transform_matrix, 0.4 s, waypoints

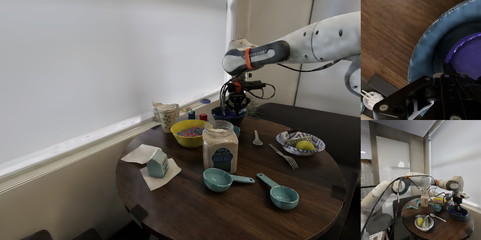R 720 -156 46, -4 -3 -100, 74 67 -5, 2. Camera 293 622 393, 68 -62 -38, -70 -71 -8
matrix: -0.671 0.740 -0.045 0.720 0.742 0.670 -0.032 -0.156 0.007 -0.054 -0.999 0.046; gripper: 0.002

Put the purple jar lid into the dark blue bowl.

matrix: -0.671 0.741 -0.024 0.725 0.741 0.671 -0.005 -0.154 0.012 -0.021 -1.000 0.034; gripper: 0.000
